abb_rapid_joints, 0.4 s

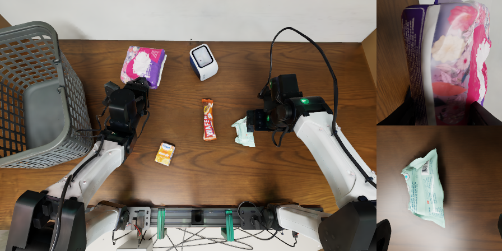R joints 5 86 63 -55 1 5, 300 -222 136, 22 1 -97, 2 -100 0, 91. L joints -12 82 37 25 -4 -88, 417 174 197, 93 -12 -34, 33 -13 94, 41. Camera 63 34 789, 33 -1 -94, 0 -100 1
T_ROB_R: MoveAbsJ [4.9,85.5,62.8,-54.7,0.6,5.5], vmax, fine, tool0;
T_ROB_R: g_MoveTo 91.0;
T_ROB_L: MoveAbsJ [-12.1,81.8,36.7,24.7,-4.0,-87.6], vmax, fine, tool0;
T_ROB_L: g_MoveTo 40.9;

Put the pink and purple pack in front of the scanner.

T_ROB_R: g_MoveTo 91.8;
T_ROB_L: MoveAbsJ [-15.6,94.1,30.4,36.7,-4.3,-91.5], vmax, fine, tool0;
T_ROB_L: g_MoveTo 35.1;
